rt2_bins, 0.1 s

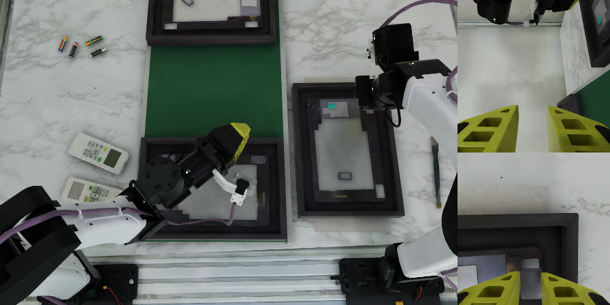R 369 -301 62, 33 -12 -93, -4 -99 11, 15. L 258 -19 165, 63 -78 -3, -1 3 -100, 19. Camera -1 -2 856, 30 2 -95, -2 -100 -3

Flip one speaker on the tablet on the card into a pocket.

0 128 128 127 128 128 128 229 128 128 128 128 127 128 200
